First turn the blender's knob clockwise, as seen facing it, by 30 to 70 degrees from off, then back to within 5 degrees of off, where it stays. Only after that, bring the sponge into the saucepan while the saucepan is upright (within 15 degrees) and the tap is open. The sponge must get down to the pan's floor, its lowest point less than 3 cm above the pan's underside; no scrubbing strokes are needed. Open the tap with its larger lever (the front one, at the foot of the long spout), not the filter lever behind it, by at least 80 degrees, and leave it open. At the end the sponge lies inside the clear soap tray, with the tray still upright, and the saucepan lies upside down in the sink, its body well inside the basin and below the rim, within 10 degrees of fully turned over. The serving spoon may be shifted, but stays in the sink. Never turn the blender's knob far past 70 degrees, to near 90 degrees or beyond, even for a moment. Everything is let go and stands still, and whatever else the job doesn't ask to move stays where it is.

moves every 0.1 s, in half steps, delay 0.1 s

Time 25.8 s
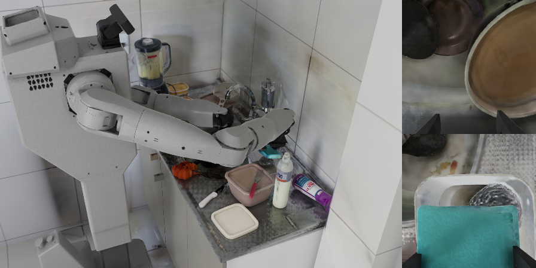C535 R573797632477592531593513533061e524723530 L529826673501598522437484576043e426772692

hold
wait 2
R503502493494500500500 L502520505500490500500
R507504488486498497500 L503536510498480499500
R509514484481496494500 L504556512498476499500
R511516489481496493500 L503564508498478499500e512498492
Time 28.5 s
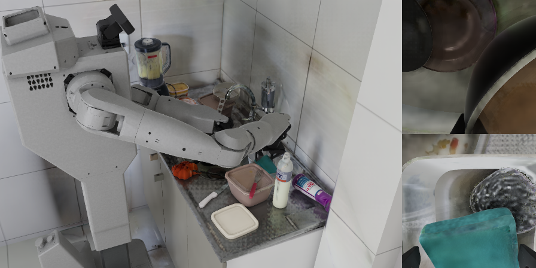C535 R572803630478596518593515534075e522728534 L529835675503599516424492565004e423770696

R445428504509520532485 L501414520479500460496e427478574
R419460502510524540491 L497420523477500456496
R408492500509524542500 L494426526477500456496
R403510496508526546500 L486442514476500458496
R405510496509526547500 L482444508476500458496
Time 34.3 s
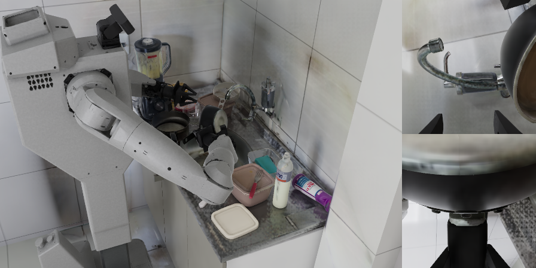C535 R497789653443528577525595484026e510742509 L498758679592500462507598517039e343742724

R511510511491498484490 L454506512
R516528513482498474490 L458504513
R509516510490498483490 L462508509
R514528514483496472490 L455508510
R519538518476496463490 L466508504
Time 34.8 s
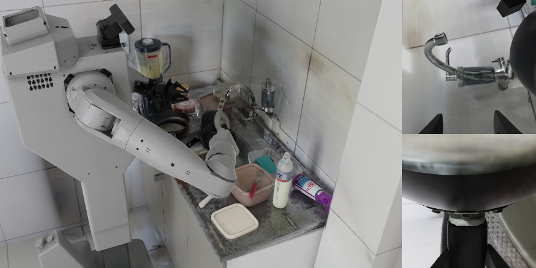C535 R500795655449547572543586473026e513739513 L489757682592500462507598517039e336729727

R523554522469494453490 L478510500e481490494
R517548528473494455490e510506556 L489512496e488504491
R516552530473494455490e504516560 L495508496
R507564526472494457490
R499576523470494456490
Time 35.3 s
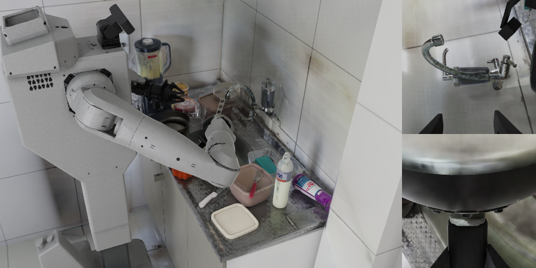C535 R507808659473580554572554456026e516739525 L485759683592502462505599516039e333726727

R494582526470494456490
R500576532471494454490e479544584
R505582536474494457490e464558585
R496602531476496463490
R480614513481496477490
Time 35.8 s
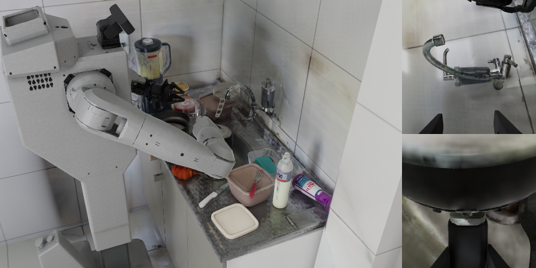C535 R510828665506595532587511451026e513747543 L485759683592502462505599516039e333726727

R483604506488498487490
R499574508497500492490e456556519 Le495512491
R513556505499500493490e457552506 Le495512491
R507538499
R496526490
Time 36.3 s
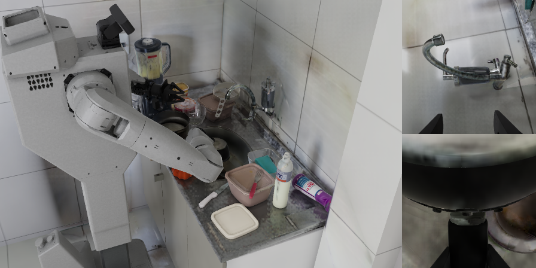C535 R508848667513596526588501452026e504758551 L485759683592501462505599516039e333727726

R495508496
hold
hold
hold
R503506499
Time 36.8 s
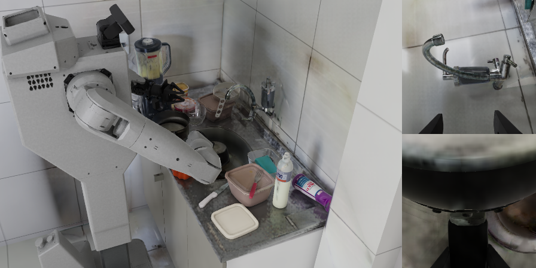C535 R507851666513596524588500452026e503759551 L485759683592501462505599516039e332727726

R503512499
R501512498
R496516499e486516499
R498520495e482520497
R497518497
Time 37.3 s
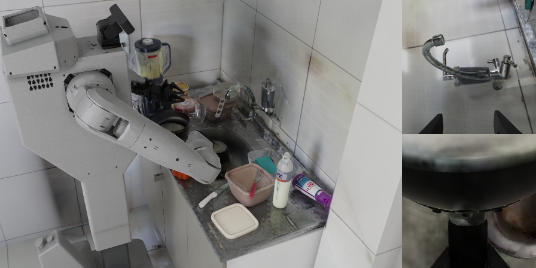C535 R508851667514596525588499453026e502760552 L485759683592502462505599516039e333727726

R500500500
R500500500
hold
R501504498
R499504497500500500521
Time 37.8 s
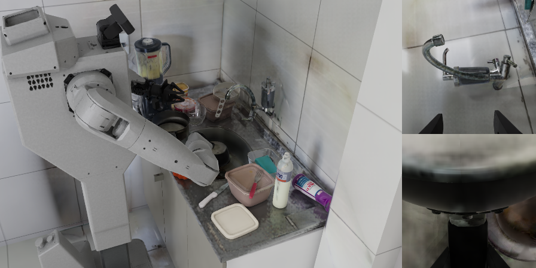C535 R507852666514596524588499452026e501761552 L485759683592502462505599516039e333727726

R499504497500500500521
R499502497500500500519
hold
hold
hold
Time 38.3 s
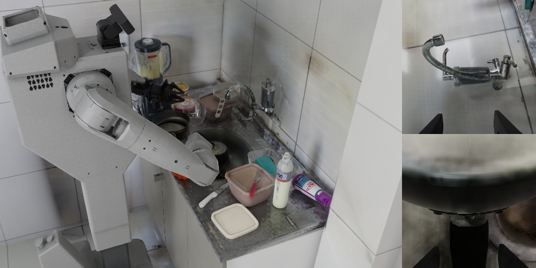C535 R507853666514596525588499452045e501761551 L485759683592502462505599516039e333727726

hold
R500476496
R497452492
R492416488
R499396480
R496384477
R494382476
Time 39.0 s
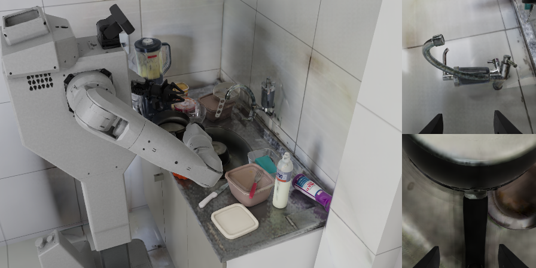C535 R505835665514596525588500452045e504758546 L485759683592502462505599516039e333727726

R495430485e531460482
R500476494e521472496
R509504495
hold
R499502497
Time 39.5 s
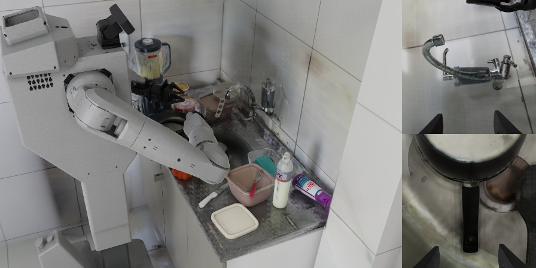C535 R505822663514595526588500453045e510752543 L485759683592502462505599516039e333727726

R499502497
R497504497
R496502499
hold
hold
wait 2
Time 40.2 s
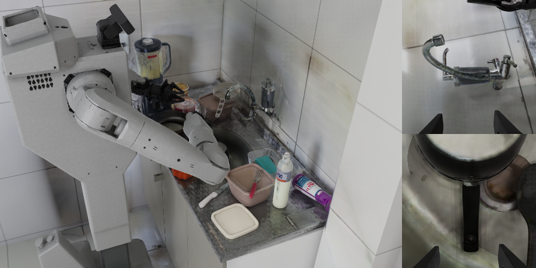C535 R505823663514596526588500453045e509752543 L485759683592502462505599516039e333727726

hold
hold
hold
hold
hold
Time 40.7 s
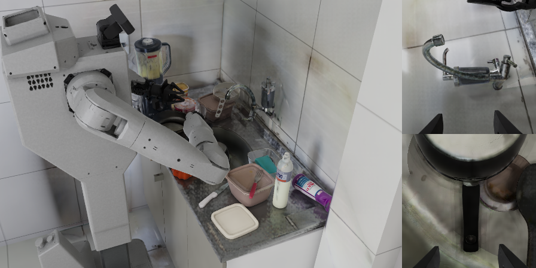C535 R505823663514596526588500453045e509752543 L485759683592502462505599516039e333727726

hold
hold
hold
hold
hold
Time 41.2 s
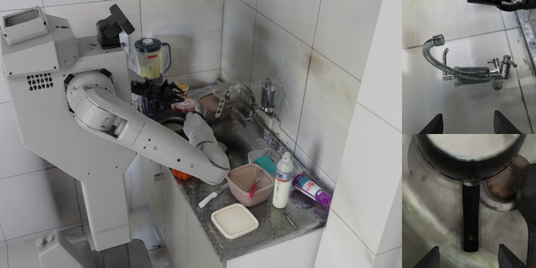C535 R505823663514596526588500453045e509752543 L485759683592502462505599516039e333727726

done
